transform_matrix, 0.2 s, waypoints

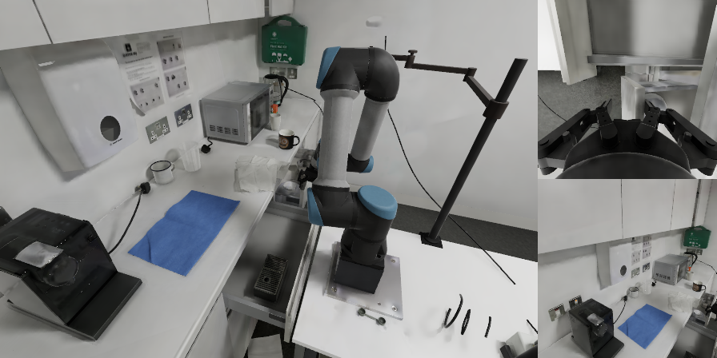R 267 -370 -74, 23 1 -97, 97 0 23, 60. Camera 112 657 707, 27 -77 -58, -94 -33 0
matrix: 0.000 0.972 0.233 0.267 1.000 -0.001 0.006 -0.370 0.007 0.233 -0.972 -0.074; gripper: 0.060

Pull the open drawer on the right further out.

matrix: 0.000 0.973 0.232 0.246 1.000 -0.001 0.003 -0.371 0.003 0.232 -0.973 -0.072
